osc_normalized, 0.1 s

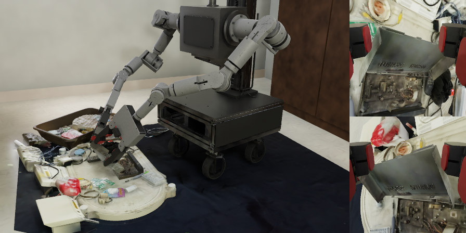R 651 -279 188, 65 45 -61, -8 -76 -64, 106. L 688 -100 182, 37 -58 -72, -6 -79 61, 106. Base. Camera 1311 1404 953, -54 -77 -34, -81 58 0

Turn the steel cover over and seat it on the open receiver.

[0.000, 0.000, 0.000, 0.000, 0.000, 0.000, -1.00, 0.000, 0.000, 0.000, 0.000, 0.000, 0.000, -1.00, 0.003, 0.010, -0.015]
